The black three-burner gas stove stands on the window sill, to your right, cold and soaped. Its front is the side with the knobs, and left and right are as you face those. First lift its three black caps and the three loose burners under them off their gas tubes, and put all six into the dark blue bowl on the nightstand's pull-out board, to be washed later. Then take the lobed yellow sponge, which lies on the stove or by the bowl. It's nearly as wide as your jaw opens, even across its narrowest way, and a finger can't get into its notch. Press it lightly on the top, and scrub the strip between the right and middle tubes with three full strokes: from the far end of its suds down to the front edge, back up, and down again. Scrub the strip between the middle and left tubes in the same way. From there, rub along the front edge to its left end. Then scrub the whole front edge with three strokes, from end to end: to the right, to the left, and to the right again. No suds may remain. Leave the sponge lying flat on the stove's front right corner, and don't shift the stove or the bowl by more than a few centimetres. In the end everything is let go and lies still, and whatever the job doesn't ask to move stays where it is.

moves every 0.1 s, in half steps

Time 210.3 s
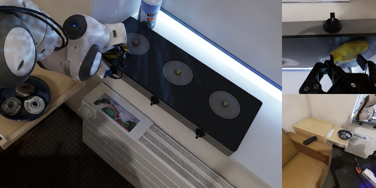C554 R515693433539575554421497561065e448583320

R565530416490496499490
R566530413490496499490
R570530408490494499490
R557530418491494500490
R561530413491496500490
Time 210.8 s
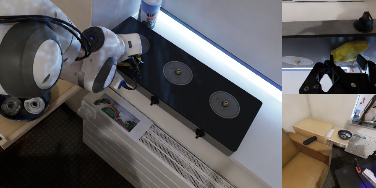C554 R527693424539575554421498561065e458579317

R567530410491496500490
R571530406491496500490
R557530418491496500490
R562530415491496500490
R564530414491496500490
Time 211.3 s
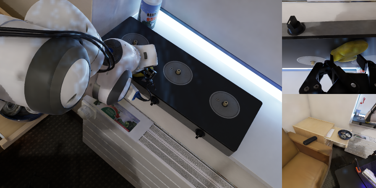C554 R539693414539575554421498561065e469577313

R571530410491496500490
R558530420491496500490
R563530417491496500490
R564530414491496500490
R571530410491496500490
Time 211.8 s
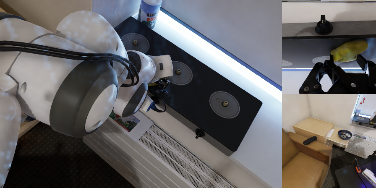C554 R550693405539575553421498561065e479575307

R558530420493496499490
R562530418493496499490
R564530418493496499490
R571530414493496499490
R560530423493496499490
